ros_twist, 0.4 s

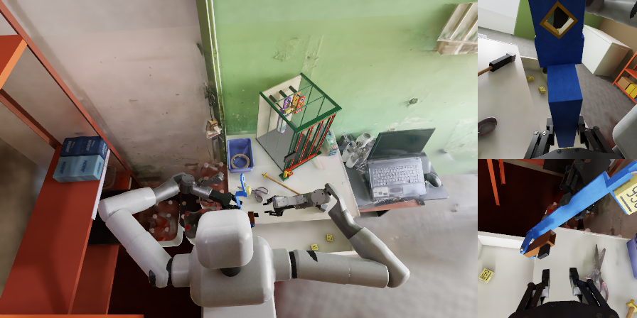R 265 -154 165, 10 78 -61, 95 10 29, 26. L 287 -32 157, -38 -91 -16, -86 28 41, 30. Camera -133 -25 1241, 52 -1 -85, -5 -100 -1

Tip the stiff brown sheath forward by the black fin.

right_twist: {linear: {x: -0.016, y: 0.005, z: -0.009}, angular: {x: 0.03, y: 0.60, z: -0.29}}
right_gripper: {position: 0.025}
left_twist: {linear: {x: 0.000, y: 0.000, z: 0.000}, angular: {x: 0.00, y: 0.00, z: 0.00}}
left_gripper: {position: 0.000}
